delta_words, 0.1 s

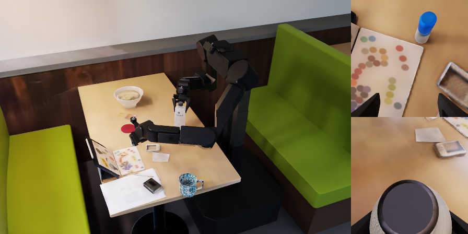R 29 1092 1664, -13 57 -81, -99 1 17, 63. L -200 1119 1404, -32 85 42, 79 0 62, 61. Camera 1225, 0 56 83, 100 0 0

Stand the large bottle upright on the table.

R left 2 down 4 tipaway 1 close 40 L left 12 up 9 away 51 tipaway 1 cw 3 tipleft 1 open 1
